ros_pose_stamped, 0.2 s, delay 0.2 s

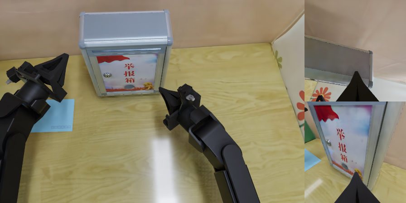R 577 -176 154, 80 56 -23, 57 -82 -2, 0. L 638 61 233, 84 -54 0, 15 24 96, 0. Camera 308 -105 764, 37 -6 -93, -6 -100 5
right_pose: {position: {x: 0.5772, y: -0.1757, z: 0.1536}, orientation: {x: -0.750, y: -0.228, z: -0.590, w: 0.194}}
right_gripper: {position: 0.0000}
left_pose: {position: {x: 0.6376, y: 0.0607, z: 0.2332}, orientation: {x: 0.565, y: 0.424, z: 0.244, w: 0.665}}
left_gripper: {position: 0.0000}

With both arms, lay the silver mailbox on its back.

right_pose: {position: {x: 0.6212, y: -0.2286, z: 0.2156}, orientation: {x: -0.745, y: -0.240, z: -0.592, w: 0.191}}
left_pose: {position: {x: 0.6376, y: 0.0607, z: 0.2334}, orientation: {x: 0.564, y: 0.424, z: 0.243, w: 0.666}}
left_gripper: {position: 0.0005}
